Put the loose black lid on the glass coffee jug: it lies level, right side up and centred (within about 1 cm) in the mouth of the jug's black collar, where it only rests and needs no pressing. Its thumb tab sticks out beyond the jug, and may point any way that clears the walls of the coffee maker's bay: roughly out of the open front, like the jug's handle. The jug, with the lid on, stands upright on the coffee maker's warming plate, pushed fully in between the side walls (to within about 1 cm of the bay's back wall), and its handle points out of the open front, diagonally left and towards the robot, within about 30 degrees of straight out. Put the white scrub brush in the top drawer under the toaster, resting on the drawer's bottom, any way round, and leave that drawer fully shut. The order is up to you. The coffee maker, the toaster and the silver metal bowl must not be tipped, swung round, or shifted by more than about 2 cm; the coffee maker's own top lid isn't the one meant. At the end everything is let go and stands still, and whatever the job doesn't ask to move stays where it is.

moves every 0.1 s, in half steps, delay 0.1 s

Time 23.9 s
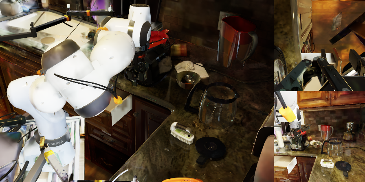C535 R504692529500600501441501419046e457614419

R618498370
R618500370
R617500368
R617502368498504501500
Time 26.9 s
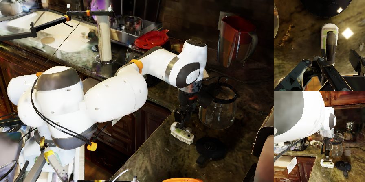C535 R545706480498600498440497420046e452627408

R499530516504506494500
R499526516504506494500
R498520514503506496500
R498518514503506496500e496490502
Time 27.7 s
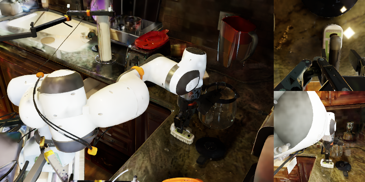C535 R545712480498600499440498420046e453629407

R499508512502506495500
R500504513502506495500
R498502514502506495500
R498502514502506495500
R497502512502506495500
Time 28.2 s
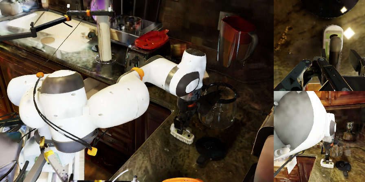C535 R545713480498600499440498420046e453630407

R497502508501506497460
R496502502499504498460
R498500496499502498460
R499498494497502499468
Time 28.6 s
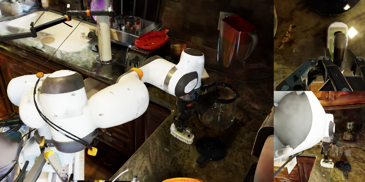C535 R545714483499600501439500421027e453630407

R498498492497500499479
R498498492497500499484
R499498494497500499484
R500498496498500501484
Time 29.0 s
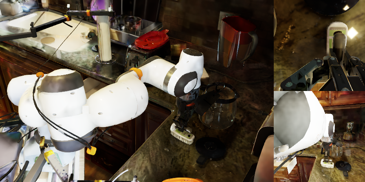C535 R545714482500600500438500421017e453629407

hold
hold
hold
hold
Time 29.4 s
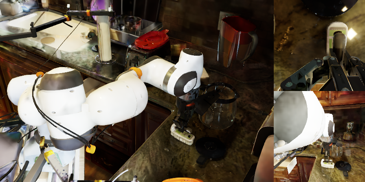C535 R545714481500600499438499422017e453628408

hold
hold
hold
hold
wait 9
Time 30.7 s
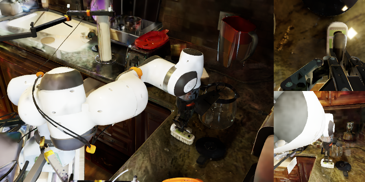C535 R545713482500600500438500422017e453628408

R500472500
R498444501
R484406514500502500490
R471378527497506499490
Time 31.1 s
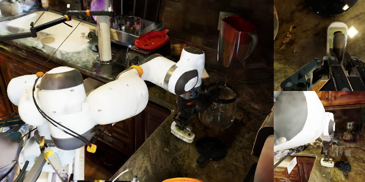C535 R545710483499600501437500422017e453627408

R451402541496510497490
R438436547493518499490
R426470550491520500490e473446517
R437492532491518500490e474456515
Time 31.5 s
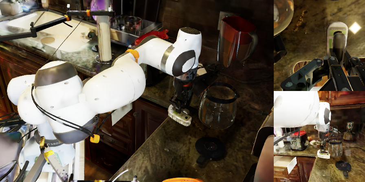C535 R539696493499600503434502425017e452623410

R437498534493518499490
R440500541494520496490
R432500554496522495490
R446500541496518495490
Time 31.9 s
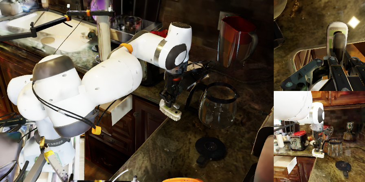C535 R532696500497600502429500430017e451620411

R443500544495520494490
R443498549496522495490
R436498561496522495490
R449498546496518495490
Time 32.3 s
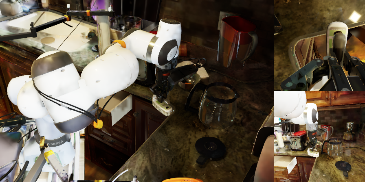C535 R523695509497600502422499437017e451617413

R448500549495518494490
R445500552495520494490
R439500562495522494490
R450502548495518494490
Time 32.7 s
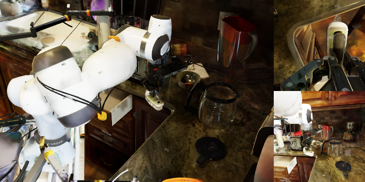C535 R516695517497600502418499442017e452615415

R449502551495518494490
R447502551496520495490
R440502559496522495490
R453502546496518495490e495456536
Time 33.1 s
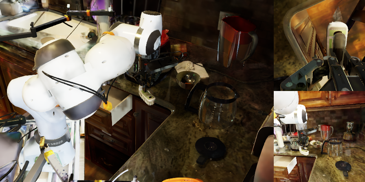C535 R508695526497600502414499449017e454612419

R450502550495518494490e495454540
R449504551495520494490
R440504559495522494490
R452504544495518494490
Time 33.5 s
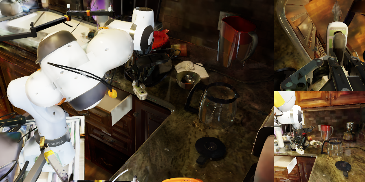C535 R499695536497600502410498457017e456607425

R450506548495518494490
R448508549495520494490
R439508558496522495490
R452508543495518494490
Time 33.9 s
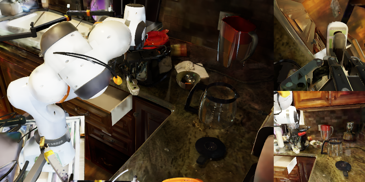C535 R493695543497600502407498464017e458604430

R448512544495518494490
R444516546497520493490
R435520550497522495490
R449520537495518494490
